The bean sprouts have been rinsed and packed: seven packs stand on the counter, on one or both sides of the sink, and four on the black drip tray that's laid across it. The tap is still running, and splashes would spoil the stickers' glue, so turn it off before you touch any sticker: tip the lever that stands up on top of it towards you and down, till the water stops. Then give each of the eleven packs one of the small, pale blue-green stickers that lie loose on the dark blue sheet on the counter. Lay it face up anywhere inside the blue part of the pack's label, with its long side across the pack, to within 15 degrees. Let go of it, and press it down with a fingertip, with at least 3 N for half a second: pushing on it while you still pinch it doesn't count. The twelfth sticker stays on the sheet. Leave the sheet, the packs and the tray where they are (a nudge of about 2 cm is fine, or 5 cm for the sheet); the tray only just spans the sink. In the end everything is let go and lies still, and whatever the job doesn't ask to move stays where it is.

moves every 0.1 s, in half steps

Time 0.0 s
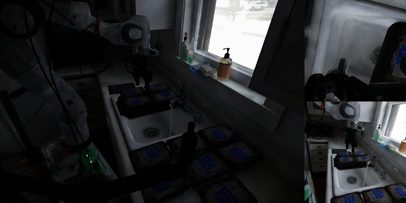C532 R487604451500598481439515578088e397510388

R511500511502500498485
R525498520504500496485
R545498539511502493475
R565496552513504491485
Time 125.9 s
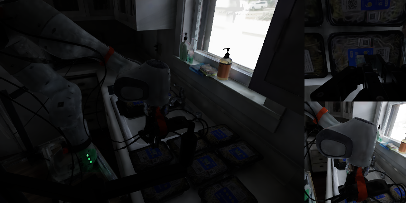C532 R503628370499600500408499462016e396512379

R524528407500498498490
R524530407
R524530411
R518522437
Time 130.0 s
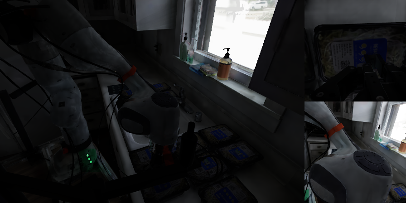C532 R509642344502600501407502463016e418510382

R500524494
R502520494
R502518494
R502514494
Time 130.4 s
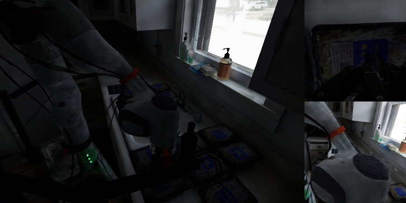C532 R509644344501600501407502463016e420510383

R502512494
R503508492498500502514
R502506494498500502511
R502498494498500502511
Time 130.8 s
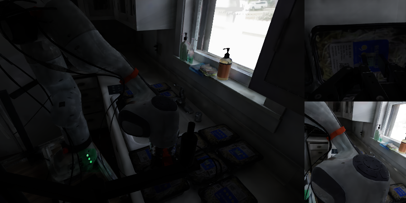C532 R509644344501600500407501463026e420510383

R502492494
R502488494
R502484494
R502484494498500502473
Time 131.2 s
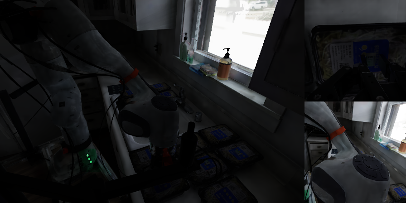C532 R509644344502600501407502463025e420510383

R502486494498500502473
R500492494498500504477
R500500494498500504488
R498504494
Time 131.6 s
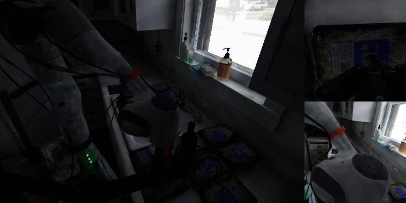C532 R509644344502600501407502463000e420510383

R498510494
R500514494
R500516494
R500518494
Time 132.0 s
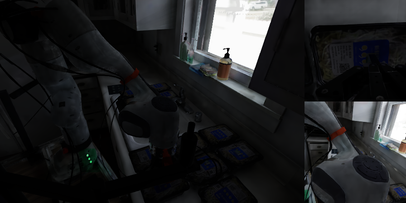C532 R509645344501600501407501464000e421510383

R502518494
R502518494
R502518496
R500516496
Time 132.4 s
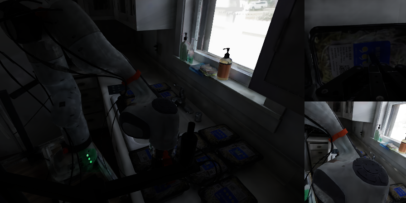C532 R509646344501600501407502464000e423510384

R500518496
R500518496
R500518496
R500518496
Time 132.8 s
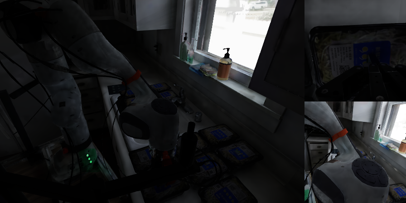C532 R509646344502600501407502464000e422510384

R500518496
R500518496
R500518496
R500518496
R500518496
R498500504498500502500
R495484512500500500500
R492476532
R487468549
R479462575500502502500
